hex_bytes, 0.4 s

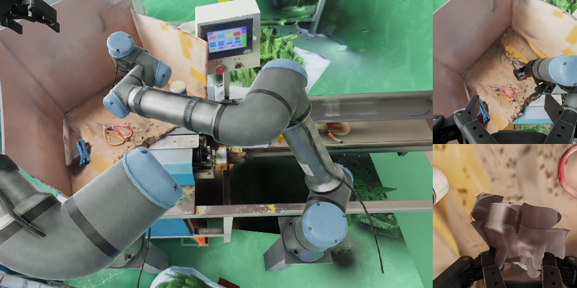R -337 731 719, -16 94 30, -89 0 -47, 47. L -435 349 554, 2 87 48, 100 -2 1, 87. Camera 860, -2 85 53, 100 2 0

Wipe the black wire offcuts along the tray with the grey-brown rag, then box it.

95F7F09318048077FBE01800800800800800800000
